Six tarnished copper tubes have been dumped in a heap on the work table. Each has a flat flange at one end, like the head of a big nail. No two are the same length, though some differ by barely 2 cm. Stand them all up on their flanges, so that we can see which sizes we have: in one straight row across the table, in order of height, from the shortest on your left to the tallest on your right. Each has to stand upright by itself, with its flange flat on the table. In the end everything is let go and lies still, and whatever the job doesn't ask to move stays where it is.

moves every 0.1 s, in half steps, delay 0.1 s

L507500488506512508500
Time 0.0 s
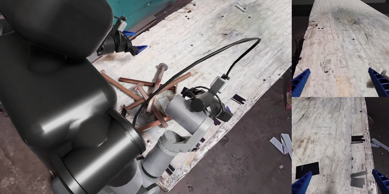C559 R568669349553560560574500433104e493663275 L496670434582528550553497415104e387661362

L515500476513524519500
L525498461523540529500
L532496449529550534500e474464629
L533496442533556538495e488452643
L534496437536562541495
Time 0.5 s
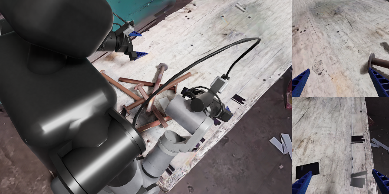C559 R568669349553560560574500433104e493663275 L501671425586542529521522405103e383655382

L531494437536562541486
L527496439538562539488
L523496438536564538483
L519498440536562538488
L516496443537562536483
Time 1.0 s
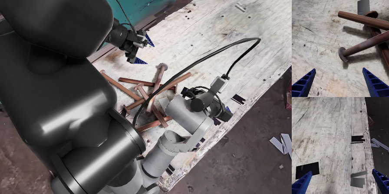C559 R568669349553560560574500433104e493663275 L507672408573568499455547424081e395639413

L514496442537564536488
L511494446537564536483
L509494442536564535488
L508498447534560531483
L505500450533556530488
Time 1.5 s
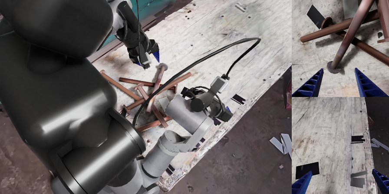C559 R568669349553560560574500433104e493663275 L509671392542590491410540482054e424626423

L505510460528546529483e594440490
L508516465525540523488e580440485
L507528485517524514493
L508538491508510506500
L504526501
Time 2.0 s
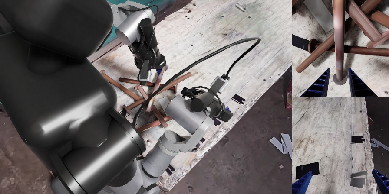C559 R568669349553560560574500433104e493663275 L510676383522598500405521521034e443616420

L500510497e502486504
Le501482506
hold
hold
hold
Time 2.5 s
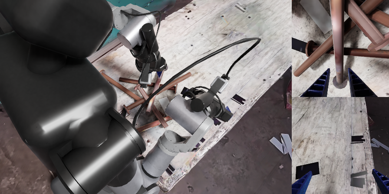C559 R568669349553560560574500433104e493663275 L510678383521598500405520522034e444615419

L507526504
L513550506
L507564501e504504495
L508562499e508498496
L507546504
L507536501
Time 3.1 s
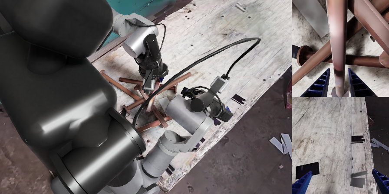C559 R568669349553560560574500433104e493663275 L514690384521598500405521522034e445617419

L501522498500502500466
L496510499500502500466e508474506
L498502499500500500479e509470505
L497502500502500501479
L498502499502500501479
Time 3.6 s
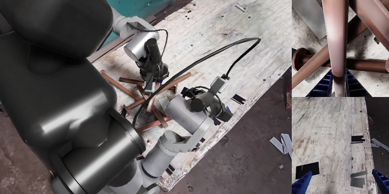C559 R568669349553560560574500433104e493663275 L514693384522598501405521522022e446615418

hold
hold
hold
L498476499
L498452499
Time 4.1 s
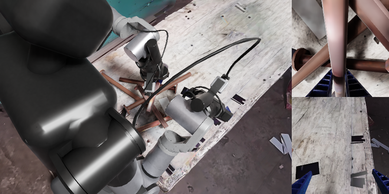C559 R568669349553560560574500433104e493663275 L514693384521598501405520523022e446614419

L518416510493488489490
L534394518488474480490e478444526
L552410535479456469490e460464529
L565432541471444460490
L560456550466438459490
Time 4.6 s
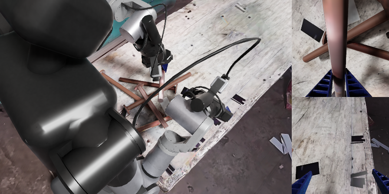C559 R568669349553560560574500433104e493663275 L521674389536593496407536494022e441607423

L558462546465438458490
L556468549465438458490
L556470549463440457490
L553472552462442458490
L549472554460442457490
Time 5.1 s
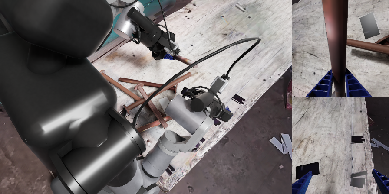C559 R568669349553560560574500433104e493663275 L536666402571571500448553433022e428617425

L549474554459442456490e477588465
L545478555458444457490
L540482559456444456490
L537484562457444454490
L531500557462448458490
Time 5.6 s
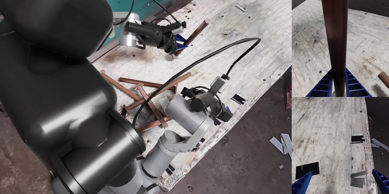C559 R568669349553560560574500433104e493663275 L548661417588541523511529405022e424639414

L528512551464452462490
L518538535475468474490
L508558522486484486490
L500554513494492495490
L501538506
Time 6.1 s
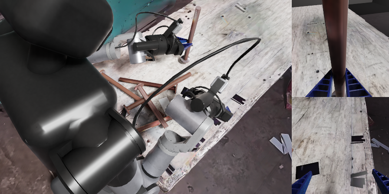C559 R568669349553560560574500433104e493663275 L553669426587527541543500410022e427654395

L502518504
L502512504
L499510504
L497508503
L496508505
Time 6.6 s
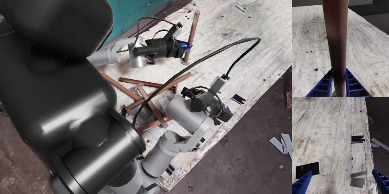C559 R568669349553560560574500433104e493663275 L554672426587525541543500410022e427656393

L496508505
L496508502
L496508502
L497508503e498496509
L497506503e498496509
L497506500
L497508500
L497508500
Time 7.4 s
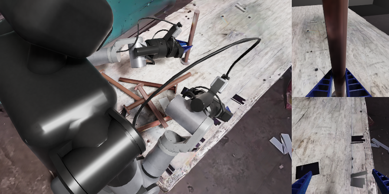C559 R568669349553560560574500433104e493663275 L554672426587525542543499410022e427655393

L497506500499500502531
L498504499499500502531
L498500499500500500524
L501494498501502498506
L480488486
L459480477
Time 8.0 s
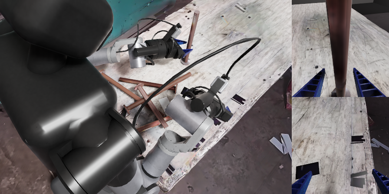C559 R568669349553560560574500433104e493663275 L552674426587527542543500410051e425655394

L439478452502508507500e441498524
L423476433506516518500e434486539
L433480411510530535500
L446488398513540547500
L458484403519548549500
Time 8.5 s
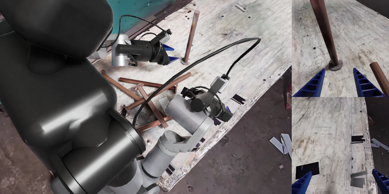C559 R568669349553560560574500433104e493663275 L535673410584545530528512405051e415651402

L464488405518550551500
L463488413518548551500
L463486413519550549500
L460488417520550551500
L460490417518550551500
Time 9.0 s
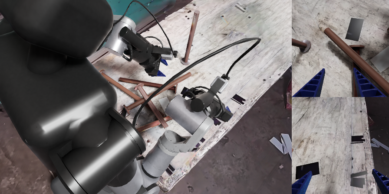C559 R568669349553560560574500433104e493663275 L522674386559580506473527407051e431635415

L458490419518550551500
L457490420519548552500
L460490423516544550500e605426452
L465492427516540547500e596424444
L479498441517532540500
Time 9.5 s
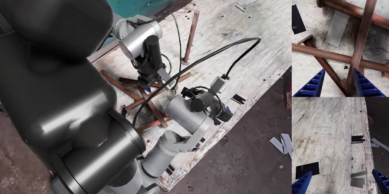C559 R568669349553560560574500433104e493663275 L509673364514599501426512434051e457621406

L486504442514526533500
L494518466509514520500e540464455
L500530487505506509500
L502522501
L503506497
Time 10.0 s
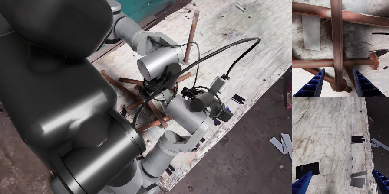C559 R568669349553560560574500433104e493663275 L505677354493599509415499447051e470612394

Le502490501
Le502490501
L504496501
L503496500
hold
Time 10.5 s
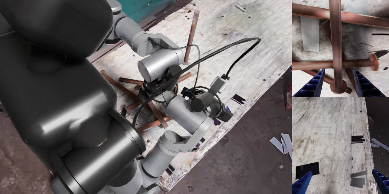C559 R568669349553560560574500433104e493663275 L505678354493599509415499447051e470612394

hold
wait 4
L502526504501502498500
L502552507
L494566508
L494566508e496500507
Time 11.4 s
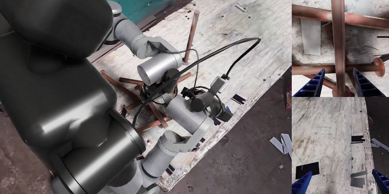C559 R568669349553560560574500433104e493663275 L506684355495599510414501448051e469613394

L493554505e499488507
L500538513
L501520506501500498460
L497508500500500500460
L496504499500500500462e503484503
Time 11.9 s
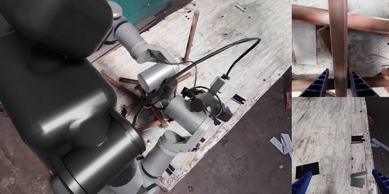C559 R568669349553560560574500433104e493663275 L506694356495599510414501448030e469614394

L497504500500500500479e503484503
L497502503500500500479
L497502503500500500479
L497502503
hold
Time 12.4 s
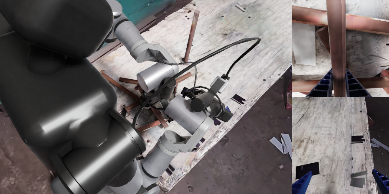C559 R568669349553560560574500433104e493663275 L506694356496599509414501448022e469612395

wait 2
L499478502
L499452502
L511420522495496491490
L517404542488492480490e464434572
L527420580482480465490e422448607
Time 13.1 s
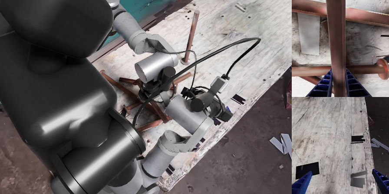C559 R568669349553560560574500433104e493663275 L505683359498600507416502446022e465607401

L536442597479474454490
L532464612477470452490
L534470606477468450490
L533476611480464449490
L533478608480466449490
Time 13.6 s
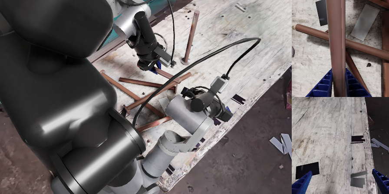C559 R568669349553560560574500433104e493663275 L515671388540591494439522423022e436603426

L530478611481466448490e371536521
L528478614482464446490e384542505
L523480613482462446490
L521480616484462448490
L514480618483462445490
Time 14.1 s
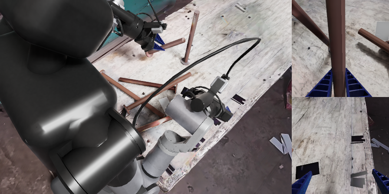C559 R568669349553560560574500433104e493663275 L523666418580560503482528406022e406613428

L508480619485462443490
L504488615485462443490
L500490619484460440490
L493502611486460444490
L488512602487462450490
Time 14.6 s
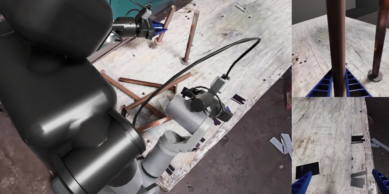C559 R568669349553560560574500433104e493663275 L526663448595515529527514405022e396641412

L491534568491474467490
L492552540495486481490
L497546519498494490490
L501532508
L505508504
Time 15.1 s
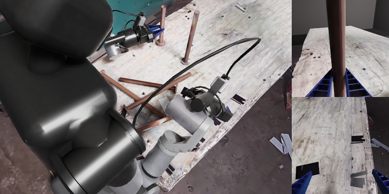C559 R568669349553560560574500433104e493663275 L524675459590498544544501410022e406658393

L505502504
L503498503
L503496503
L502496501
hold
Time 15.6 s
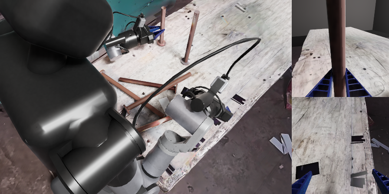C559 R568669349553560560574500433104e495662276 L524676460590496544544501410022e408658393

L502496501
L502496501
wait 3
R486508517495498512500 L500498503500500500531
R472516531490494525500 L499500502502500501531
R450520554481494539500e589474556 L497500500502500501524
R435526566473496548500e601460576 L497502500500500500506
R420520571466498550485 L476502491
R410516568462502552485 L457502480
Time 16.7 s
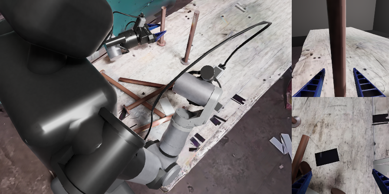C559 R555674361529581551574515434101e511655289 L524675460590496544544501410051e406658393

R404516547445510551480e662338562 L430488478495496509500
R400508539439516548487e599346613 L414468481490492518500
R411496533445516535481 L403446492486482523500
R415496528450518529487 L398438507483474527500
R423504517458516522481 L402440512482472524500
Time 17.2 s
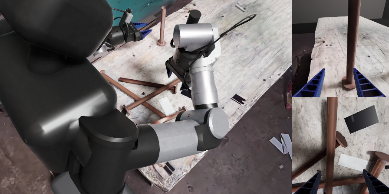C559 R528675373492599509559513420069e537625308 L503670458584514553554500416051e387655389

R435512509464514515487 L408446514486470520500
R459526500478508508489 L421460510487474515500
R480536496490504502495 L433466509490478512500
R494526498e506488499 L447476508492484509500
R496510499e511476499 L459480505494488508500
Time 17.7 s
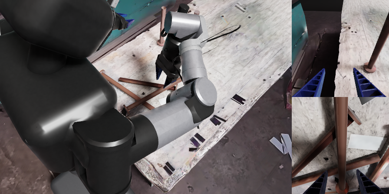C559 R515680375481598490551501414050e531618322 L482660462565534568572500431051e378651390

R508500499 L477490502498492506500
L496494499
L503498497
L503500497
L503500497
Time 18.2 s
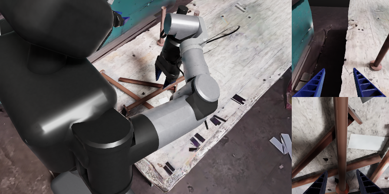C559 R515681375481598489551500414050e533616322 L477658463560538570576501435051e377650391

L503500497
L503500497
hold
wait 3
R494526498
R489550494
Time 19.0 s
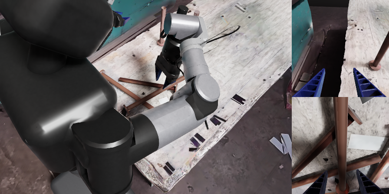C559 R516682375481598489551500414050e533616321 L477658462560538570575501434051e378650391

R486562489
R486562491e498512496
R488550493e500502500
R496538492
R497518497500498500460
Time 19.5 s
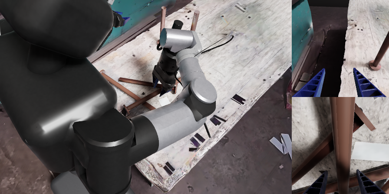C559 R513695373481598489551500414050e532620320 L477658462560538570575501434051e378650391

R497508497499498502460
R498502499499500502464
R498502499500500500479e503492503
R498502499500500500479
R501502498498500499479
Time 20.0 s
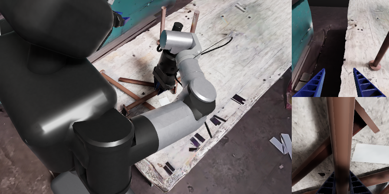C559 R512697373481598489551501414022e532620320 L477658462560538570576501434051e378650391

hold
hold
hold
hold
R500476500
R500450500
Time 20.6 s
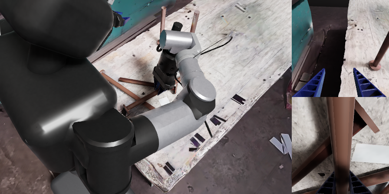C559 R513696373481598488551499414022e532618320 L477658462560538570576501434051e378650391

R515412510508498494490
R530390517516498487490
R561392530526496475490
R584402536532494464490e541418466
R596410538534494458490e539420459
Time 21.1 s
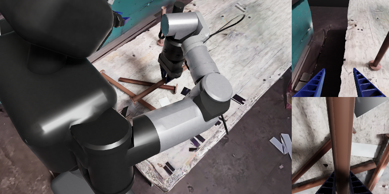C559 R523675377496600501552503415022e539608316 L477658462560538570575501434051e378650391

R598418535534492456490
R598426532535494454490
R598426532537494453490
R598432532535494448490
R598440532536494447490
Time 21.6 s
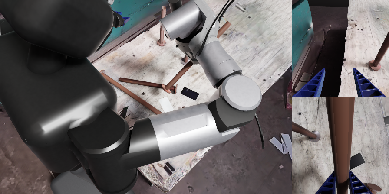C559 R552654386538586534557507418022e547596304 L477658462560538570575501434051e378650391

R595460529537492443490
R595480524538494441490
R578518515533492447490
R569540511528492450490e495588465
R538570501514494470490e489586478
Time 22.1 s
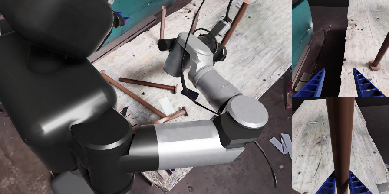C559 R578644395571537560564502423022e549602294 L477658462560538570575501434051e378650391

R519586495505498488490
R507566498
R503552497
R500530500
R498522499
